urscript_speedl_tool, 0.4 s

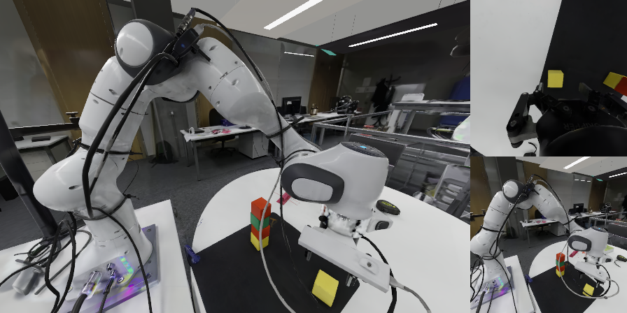R 230 434 257, -1 100 -1, -75 0 66, 87. Camera 540, -1 37 93, 100 3 0

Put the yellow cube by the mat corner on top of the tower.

speedl(in_tool([0.000, -0.006, 0.033, 0.00, 0.00, 0.00]), a=5)
rq_move(1)
